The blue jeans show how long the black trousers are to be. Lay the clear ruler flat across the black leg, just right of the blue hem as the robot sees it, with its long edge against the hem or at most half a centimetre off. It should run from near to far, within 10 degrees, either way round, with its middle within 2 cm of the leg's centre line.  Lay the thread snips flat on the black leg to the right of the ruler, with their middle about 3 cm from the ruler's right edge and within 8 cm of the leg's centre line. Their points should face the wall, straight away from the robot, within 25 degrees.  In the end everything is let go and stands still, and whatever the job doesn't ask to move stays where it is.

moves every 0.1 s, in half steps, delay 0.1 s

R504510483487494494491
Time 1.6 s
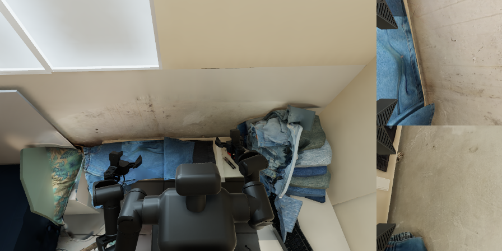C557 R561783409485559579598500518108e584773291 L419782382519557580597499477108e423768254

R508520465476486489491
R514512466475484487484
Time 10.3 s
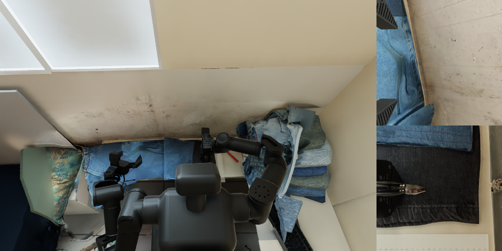C557 R529815380500600500600500498029e603727347 L419782382519557580597499477108e423768254

R501496506503500499507
R498496506
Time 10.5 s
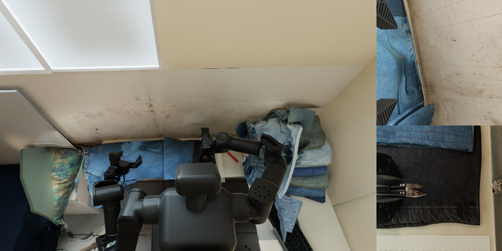C557 R530816380501600500600499498034e603727348 L419782382519557580597499477108e423768254

R498496506
R500496504
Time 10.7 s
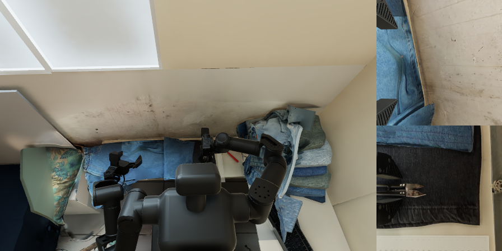C557 R530816380501600500600499499035e603727348 L419782382519557580597499477108e423768254

R498496503
R498498503
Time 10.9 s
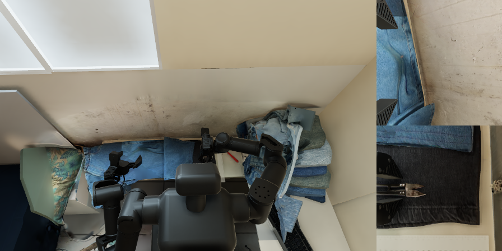C557 R530815381501600501600499498035e603727348 L419782382519557580597499477108e423768254

hold
hold
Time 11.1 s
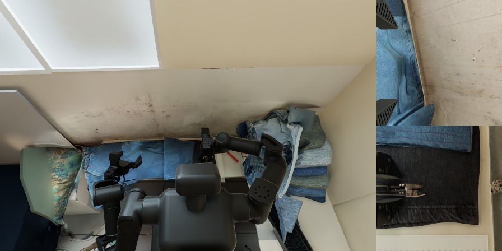C557 R530815381501600501600499498035e603726348 L419782382519557580597499477108e423768254

hold
R500478500
R503456499
R532460499
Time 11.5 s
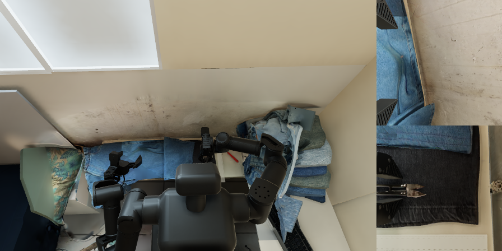C557 R530811380501600501600500499035e604725347 L419782382519557580597499477108e423768254

R560478496
R576496492498500499507
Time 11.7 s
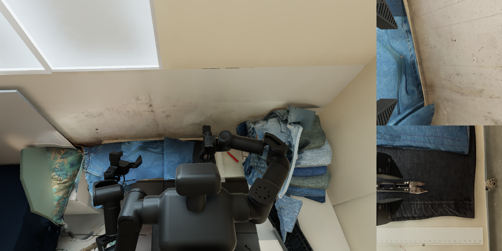C557 R535809380500600501600500499035e608723345 L419782382519557580597499477108e423768254

R569500492498498499507e545472474
R559502493500498500505e537474476
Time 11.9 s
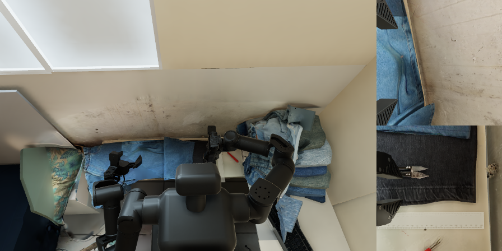C557 R542809380500600501600500499040e613721343 L419782382519557580597499477108e423768254

R537502495
R529502495498500499505
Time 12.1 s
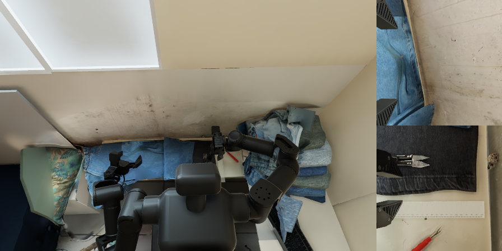C557 R546809379500600501600500499041e616719341 L419782382519557580597499477108e423768254

R528502494498498499505
R532502494
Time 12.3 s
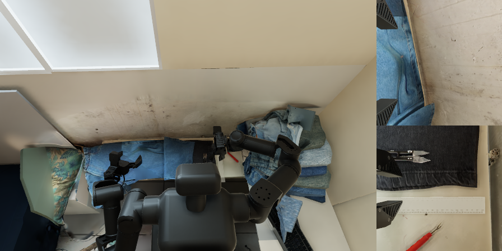C557 R549809379500600501600500500044e617718340 L419782382519557580597499477108e423768254

R527502496
R521502497
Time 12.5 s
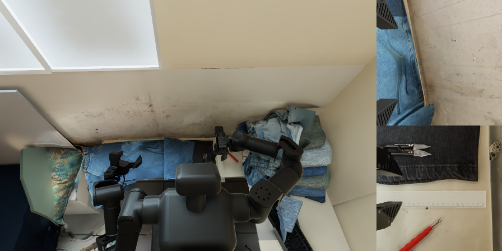C557 R551809379500600501600500500045e618718338 L419782382519557580597499477108e423768254

R518502497
R517502496
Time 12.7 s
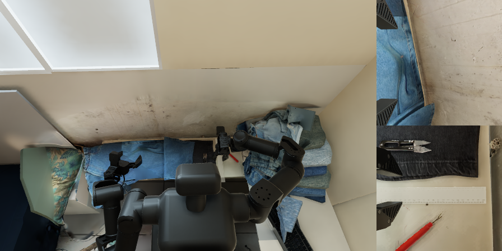C557 R553809379500600501600500500045e619717337 L419782382519557580597499477108e423768254

R517502496
R518502495
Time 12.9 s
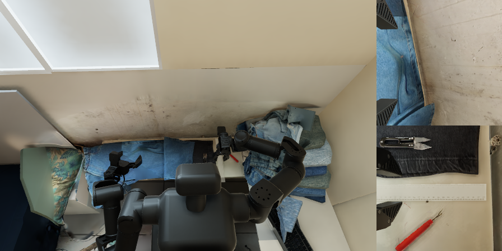C557 R554809378500600501600500500045e620717337 L419782382519557580597499477108e423768254

R512502496
R507502497
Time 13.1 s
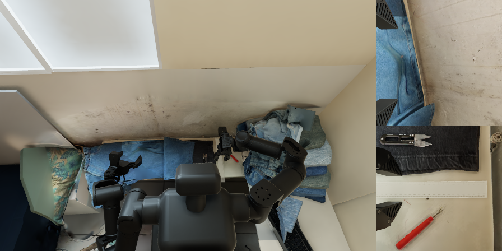C557 R555809378500600501600500500045e621717336 L419782382519557580597499477108e423768254

hold
hold
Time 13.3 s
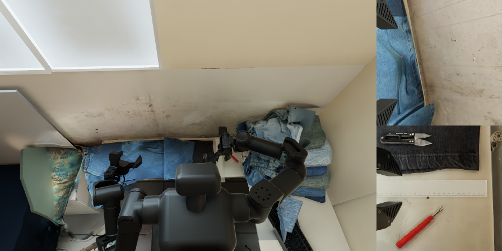C557 R556809378501600501600499500045e621717336 L419782382519557580597499477108e423768254

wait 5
R501514498
R500522496
R503526492
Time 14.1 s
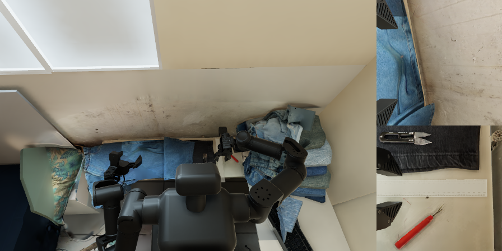C557 R556811378501600501600499501045e621717336 L419782382519557580597499477108e423768254

R500522493
R499516494
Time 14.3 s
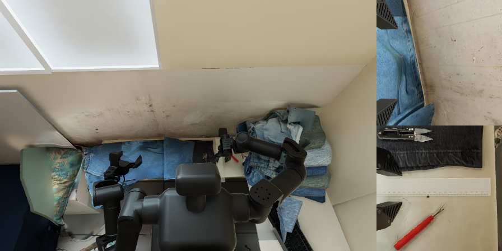C557 R556813378501600501600499501045e621718336 L419782382519557580597499477108e423768254

R498514496
R498516499
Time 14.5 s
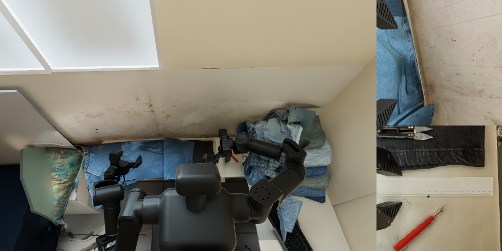C557 R556814377501600501600499501045e621718336 L419782382519557580597499477108e423768254

R498516499
R499512497
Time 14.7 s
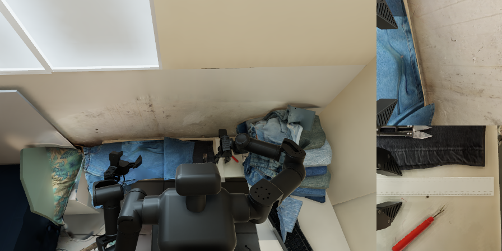C557 R556815377501600501600499501045e621719336 L419782382519557580597499477108e423768254

R497510498
R498508499500500500478
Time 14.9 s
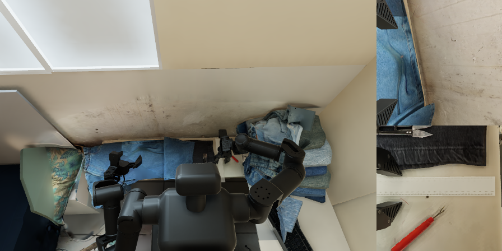C557 R556816377501600501600499500045e620719336 L419782382519557580597499477108e423768254

R497504498500500500478
R499502497500500500483
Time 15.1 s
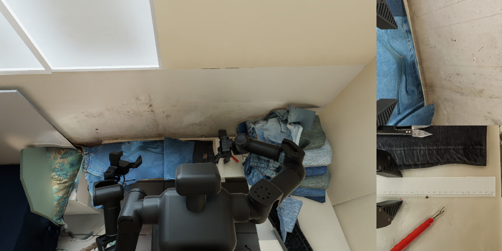C557 R556816377501600501600499501033e620719336 L419782382519557580597499477108e423768254

R499502497500500500492
R498502496500500500492
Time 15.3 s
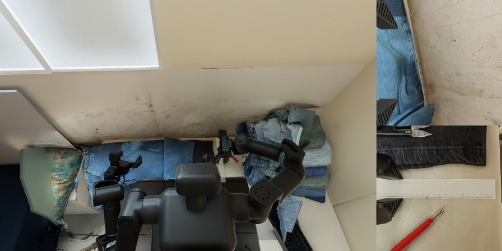C557 R556816377501600501600499501033e620719336 L419782382519557580597499477108e423768254

R499502497500500500492
hold
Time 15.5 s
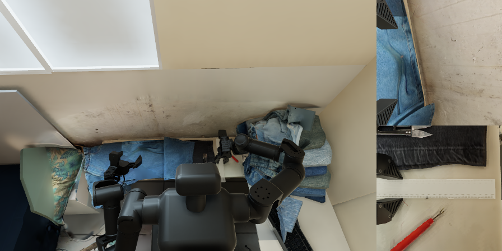C557 R556817377501600501600499501033e620719336 L419782382519557580597499477108e423768254

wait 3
R499476497
R497452493
